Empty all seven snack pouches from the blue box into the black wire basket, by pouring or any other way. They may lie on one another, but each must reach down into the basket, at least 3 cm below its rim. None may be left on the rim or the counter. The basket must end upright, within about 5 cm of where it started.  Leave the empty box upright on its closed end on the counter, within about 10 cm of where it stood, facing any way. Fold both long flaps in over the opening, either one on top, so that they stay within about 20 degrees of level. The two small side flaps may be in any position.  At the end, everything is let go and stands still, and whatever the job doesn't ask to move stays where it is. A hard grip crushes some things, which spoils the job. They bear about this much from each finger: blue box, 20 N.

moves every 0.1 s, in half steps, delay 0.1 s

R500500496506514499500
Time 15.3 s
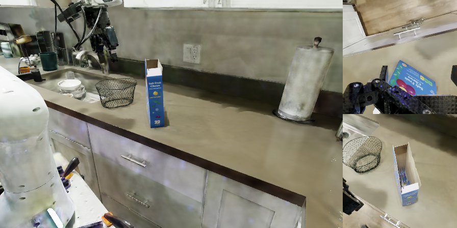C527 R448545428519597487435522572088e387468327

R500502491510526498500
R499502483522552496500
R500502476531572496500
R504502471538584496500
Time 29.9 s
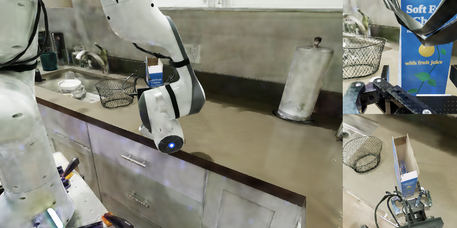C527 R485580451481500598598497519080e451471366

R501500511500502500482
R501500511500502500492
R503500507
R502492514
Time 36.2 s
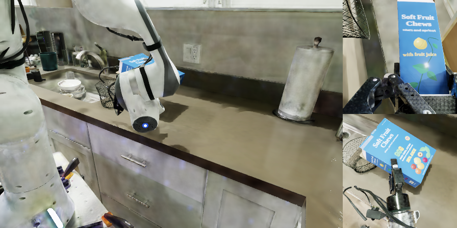C527 R471562464488488599521403491057e436464362

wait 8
R496508500498504490500
R488516497493506481500
R475518498487504462500
R465514501482500447500
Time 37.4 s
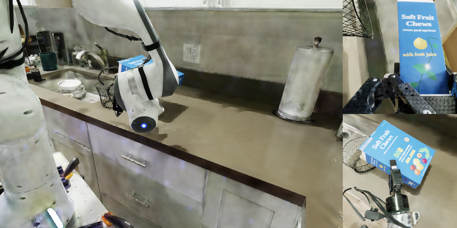C527 R470564464488491599517402493057e435464361

R462496504477496442500
R461480507476490443500
R462464509478490448500
R464458508479490450500
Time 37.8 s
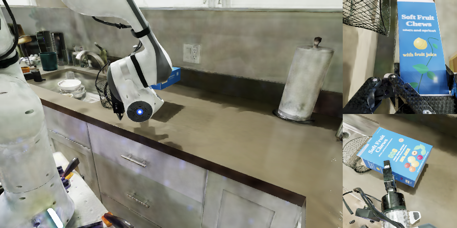C527 R467565464486506599491401505057e426462356

R464454508478494453500
R462454509479496455500
R459452510479496455500
R459450512480496456500
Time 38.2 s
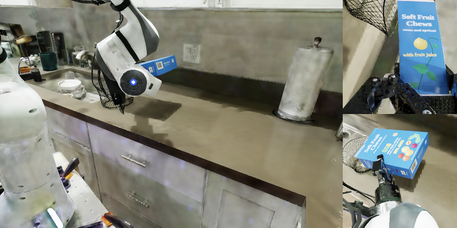C527 R463560466487522597469407517057e413461346

R458450515480496456500
R458450519481496458500
R461458520484496466500
R466464522487496473500
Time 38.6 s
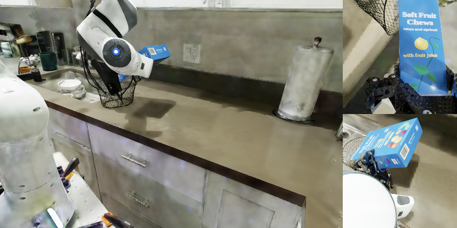C527 R459554467493535593448419527057e402462337

R475478518493496485500
R483488517495498494500
R488496517
R490500516
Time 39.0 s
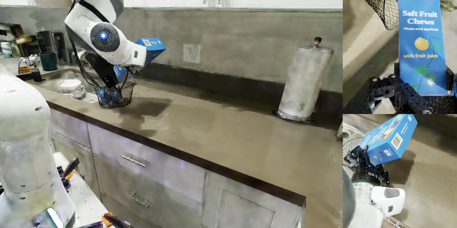C527 R457550467497539592440426530057e397464333

R495504513502492514500
R500508509505486524500
R517516499512476550500
R535528486519468569500
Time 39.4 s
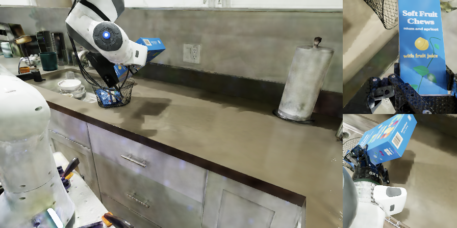C527 R456549467492538592443422527057e399464334

R553540476523464582500
R566548471523464587500
R570550476522464589500
R574552483522462589500
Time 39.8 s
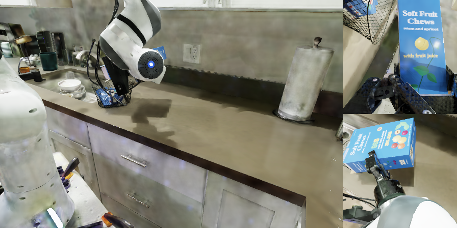C527 R460551461465518592473404508057e414461343

R565550492517466574500
R556550498513470560500
R539540504507480539500
R525524506504486522500
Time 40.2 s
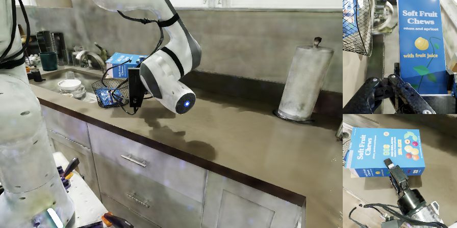C527 R468555458450495587507400498057e438465360

R515510504503492512500
R509500500502494508500
R507498497503496505500
R505500497503496505500
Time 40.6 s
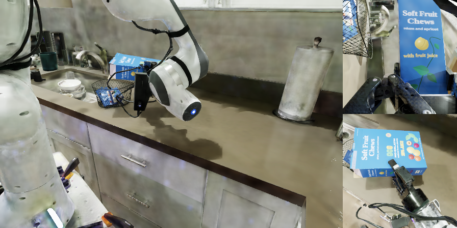C527 R470557459448491585512401497057e445468365

R507504497
R505506497
R504508498
R503504501
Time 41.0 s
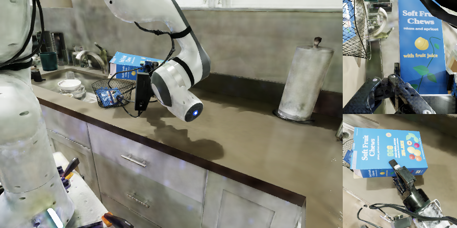C527 R470557459447489584514401497057e446468366

hold
hold
hold
hold
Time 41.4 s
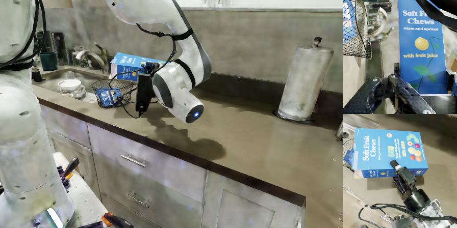C527 R471558459447489584515401497057e447469366

hold
R496498500
R496498500
R496498500
R496498500
R503498496493502510500
R510496493487502519500
R525492486475506545500
R542488481463508563500
R553486476457512578500
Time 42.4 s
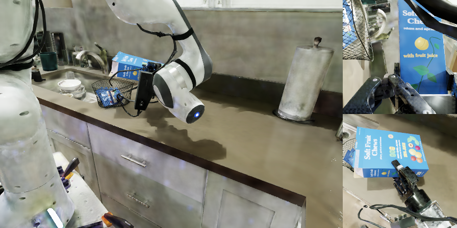C527 R472558458447489584526404504057e447469366

R558482473454514586500
R560486472453518588500
R561490474453518588500
R561498474451518589500
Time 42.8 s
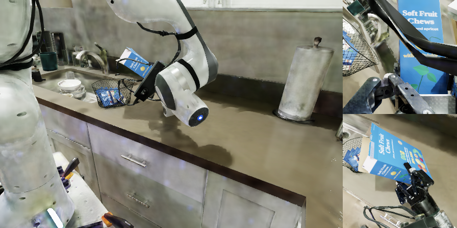C527 R479556454454490588562425523057e447468364

R561504474449518590500
R560518472449520590500
R560528468449520590500
R552544465460518571500
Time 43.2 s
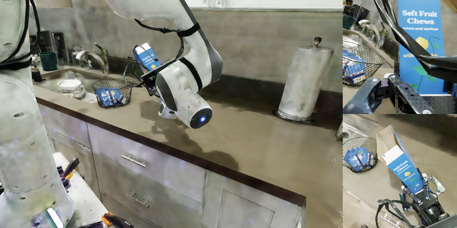C527 R487558450462495592587465534057e445467361

R545556464472514553500
R534558455482510533500
R531560448489508518500
R527556443492504512500
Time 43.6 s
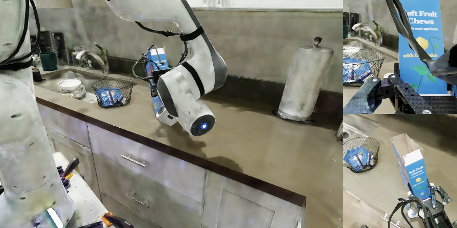C527 R493563445468499595594492532057e447468360

R525550444495502509500
R522550448498500505500
R521552450
R519554456
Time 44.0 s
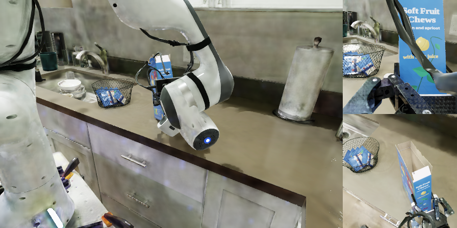C527 R495569437470500595595496530057e451469360

R518558458
R518558463
R517558466
R514550474
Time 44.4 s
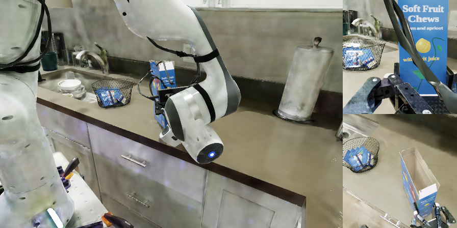C527 R497574431470499595595497530057e457472361

R510542480
R508532488
R507522492
R506516493499500498531
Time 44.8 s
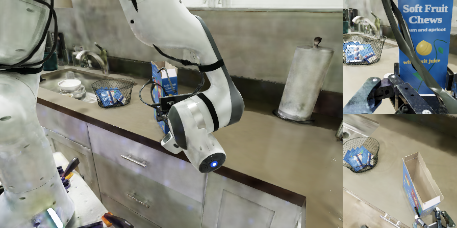C527 R498578429470500595595497530057e460475361

R506514493499500498531
R510498478497500499528
R514482463495500498518
R526450442482504495509
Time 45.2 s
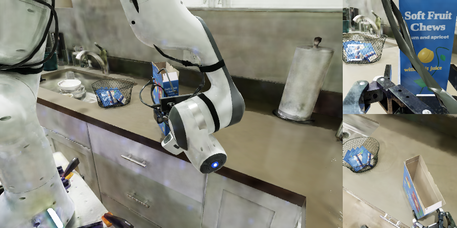C527 R499579428469500595595497531083e460474361

R534416427469506495500
R548386432456508492500
R555364443448512489500
R562358471446514488500
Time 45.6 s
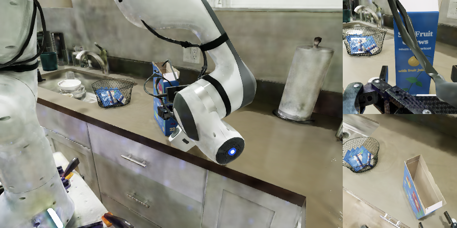C527 R504571418469514594595498532088e451469354

R564364495447514490500
R551396509459512493500
R538432520467508496500
R522474519479506499500
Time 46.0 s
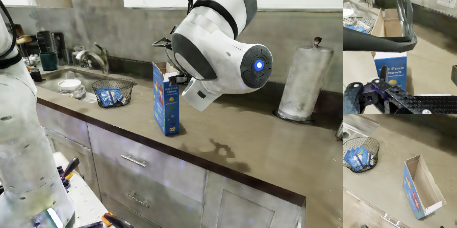C527 R513550415475537589596498528088e430462344

R513502514487504501500
R509512509493504503500
R508514507493504503500
R508512507495504503500
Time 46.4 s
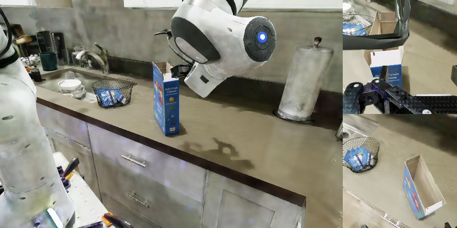C527 R515547416476542587596498528088e427461343

R506510508495504503500
R504508509495504503500
R503506507
R502504504
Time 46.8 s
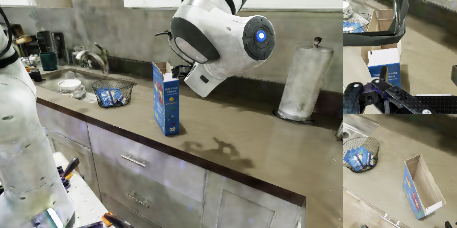C527 R516548417477544587597500526088e427461344

hold
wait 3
R496498511502498499500
R494500525500496500500
R489500543
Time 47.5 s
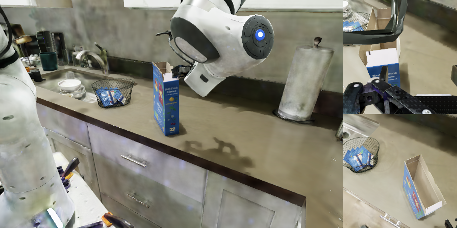C527 R516549417477545586597500526088e427461344

R486500560
R486500568500498500500
R487498572
R490510560500502500500
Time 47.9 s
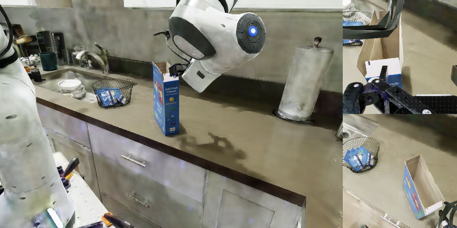C527 R513550425474546585596500529088e427461345

R493524547497502499500
R499530531
R499530522500504500500
R502520514
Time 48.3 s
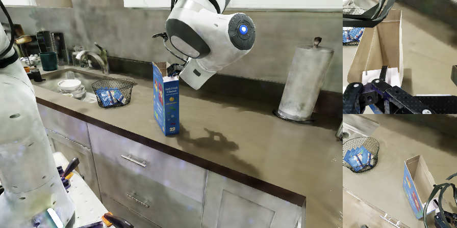C527 R511553431474549583596501530088e428461347

R502510510
R500486513508502498500
R498466519513502500500
R491448537516502501500
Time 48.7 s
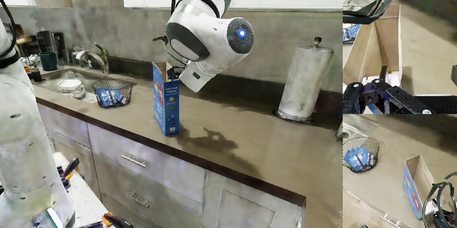C527 R512555431474550583596502529088e429461348

R484432556521502501500
R474438583519500502500
R466452602517500503500
R462470617512500503500
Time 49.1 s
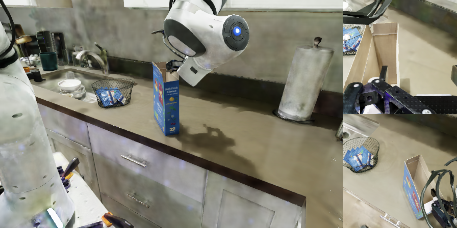C527 R510549439474545586596500529088e428461348

R463484625511502504500
R469494623508502503500
R475498617507504501500
R486502597505504502500
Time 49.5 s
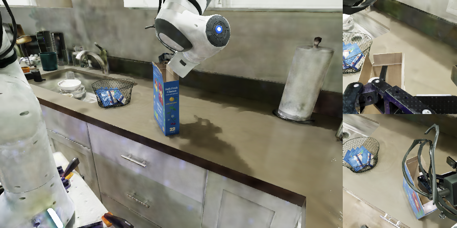C527 R503547457473541587596500530088e427461351

R492500579
R507486530500504500500
R521472488497504499500
R526456437492504497500
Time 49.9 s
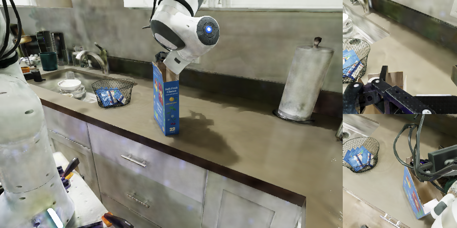C527 R500548466473541587596500529088e428462354

R523446399485502496500
R497448371479502492500
R468454360474500492500
R439470361472500493500
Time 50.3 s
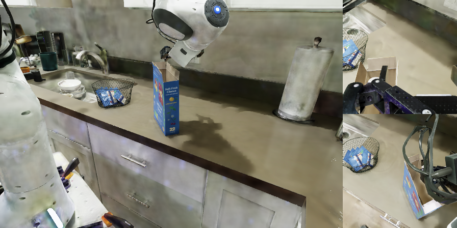C527 R505543455476551583596500528088e424461349

R425484363473498495500
R438516396478500495500
R456546425481500498500
R472554458487498500500
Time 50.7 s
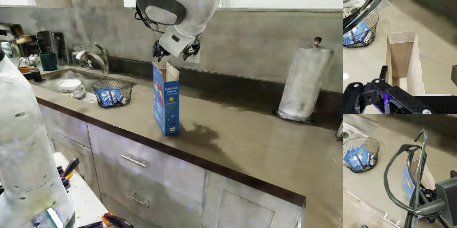C527 R499542438479563575596499528088e412461339

R485552476490500498500
R492534488495500498476
R497518493497498499476
R497510493499498498461
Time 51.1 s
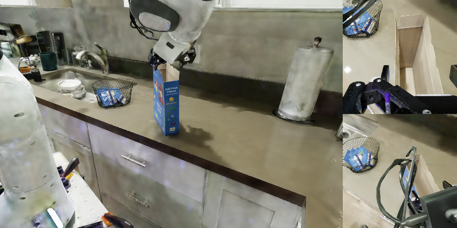C527 R497548434479566572596501527080e410461338

R499508494499498498472
R499508494499498498466
R499508494499498498476
R499514494500498496475
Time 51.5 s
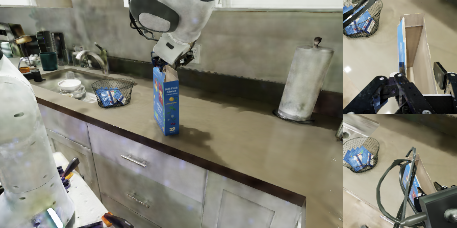C527 R497548434479567572596501527039e410461338

R498518496502498495485
R498522496503498492489
R499526498504498489495
R499524503506500489500
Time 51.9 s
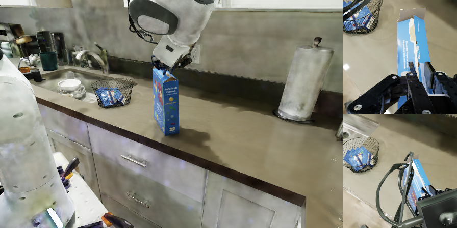C527 R497551433480568571596498528018e409461338

R500522504507500490500
R498514505506500495500
R496514502
R494512501
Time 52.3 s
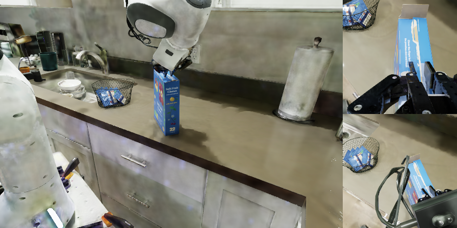C527 R498552433483568571596494529018e409461338

R494512501
R496494495
R498476490
R504450465502502499535
R511424442502502499535
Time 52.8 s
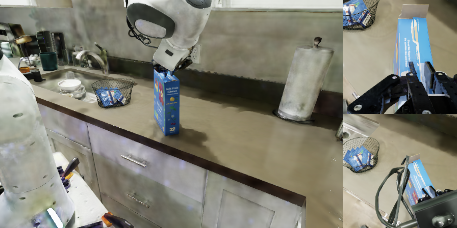C527 R498552433483568572596493528020e409461338

R515416414503500501540
R519414394504500503540
R516434406504500505540
R509454425503500505537
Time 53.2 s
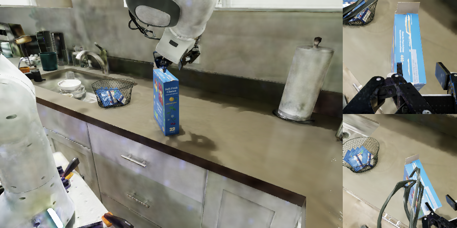C527 R502544421485568572596491528055e404462335

R501470460503498505528
R496480482500496504518
R493482494500496504509
R494482496
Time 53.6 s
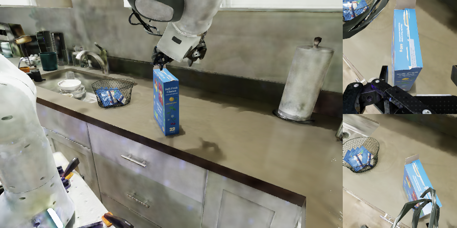C527 R503542415486567573596492527088e402463333

R494482496
R494482496
R498484496
R498488496
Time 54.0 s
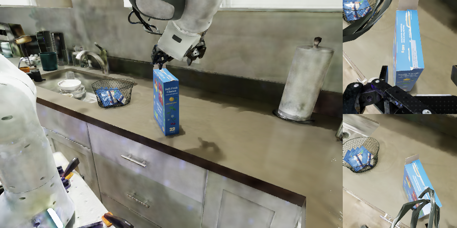C527 R502541415484567572596492528088e402463333

R499492498
hold
hold
hold
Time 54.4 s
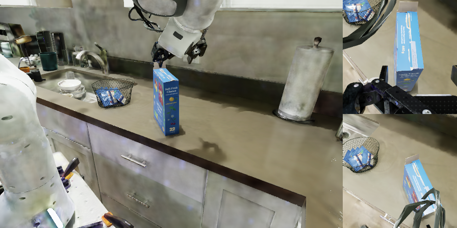C527 R502539414483567572596493528088e402463333

hold
hold
hold
hold
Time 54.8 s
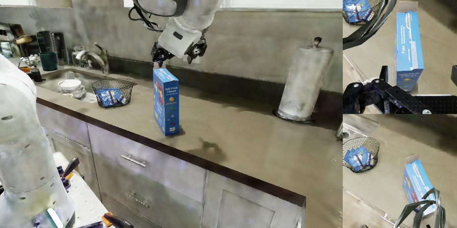C527 R502539414483567572596494528088e402463333

hold
hold
hold
hold
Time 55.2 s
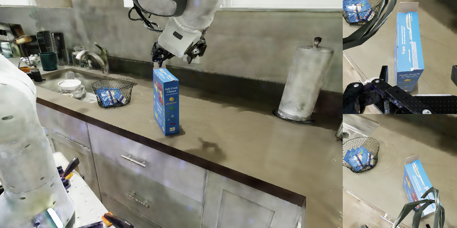C527 R502539414483567572596494528088e402463333

hold
hold
hold
hold
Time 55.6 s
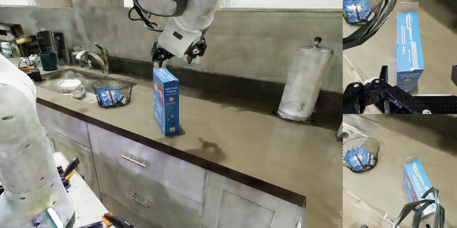C527 R502539414483567572596494528088e402463333

done
